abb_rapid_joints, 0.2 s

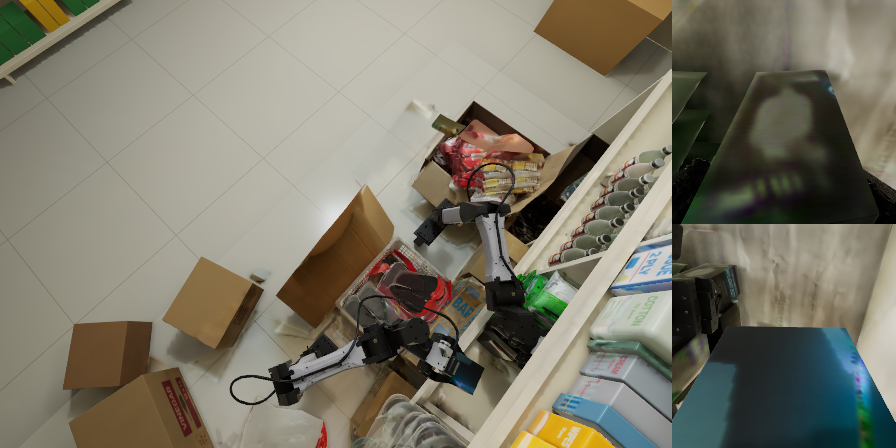R joints 65 77 78 -13 52 9, 280 -85 730, 97 20 -13, 20 -98 2, 65. L joints -43 106 103 -8 -48 -7, 469 101 710, 99 8 -14, 8 -100 -2, 78. Camera -10 -227 1640, -21 22 -95, 73 69 0
T_ROB_R: MoveAbsJ [65.0,76.9,77.8,-12.9,52.4,8.8], vmax, fine, tool0;
T_ROB_R: g_MoveTo 64.6;
T_ROB_L: MoveAbsJ [-43.3,105.9,102.6,-8.1,-47.9,-7.2], vmax, fine, tool0;
T_ROB_L: g_MoveTo 77.5;

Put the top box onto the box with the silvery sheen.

T_ROB_R: g_MoveTo 59.9;
T_ROB_L: MoveAbsJ [-42.7,106.7,103.3,-7.2,-45.8,-6.9], vmax, fine, tool0;
T_ROB_L: g_MoveTo 76.4;
